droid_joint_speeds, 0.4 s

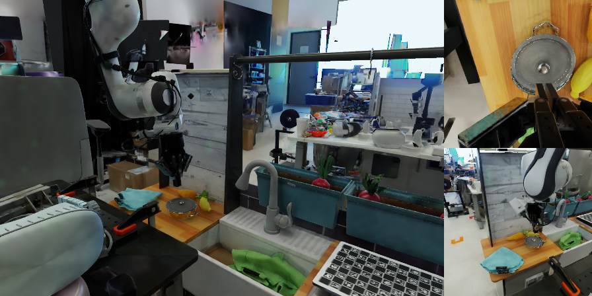R joints 9 43 -2 -114 -16 155 118, 572 55 113, -2 -14 -99, 99 -11 -1, 3. Camera 23 -598 459, 74 62 -26, 64 -77 0

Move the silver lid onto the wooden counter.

[-0.36, 0.18, 0.28, 0.15, 0.03, 0.10, -0.72, 0.41]
